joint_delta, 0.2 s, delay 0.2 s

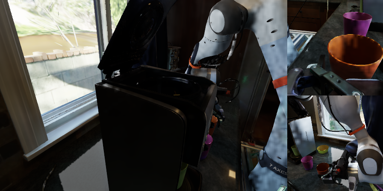R joints -13 30 -40 -131 37 74 -3, 239 -110 57, -15 96 -25, 99 15 0, 88. Camera 240 538 446, 41 -83 -39, -90 -44 0

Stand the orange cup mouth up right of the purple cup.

R480463479551462440538499
